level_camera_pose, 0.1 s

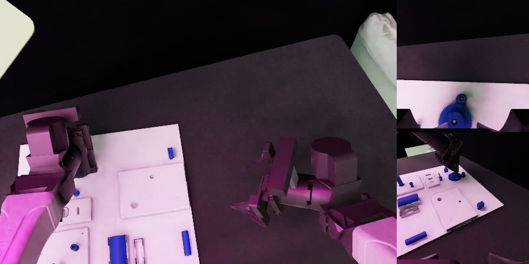R 93 661 217, -86 42 30, 33 0 94, 73. L -253 709 299, -14 71 69, 98 0 19, 42. Camera 769, 1 89 46, 100 -1 0
R523665304414542530533500594073 L437677325486571569598500519042

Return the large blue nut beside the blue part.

R523665304414542530533500594074 L434673324489568572599500515042
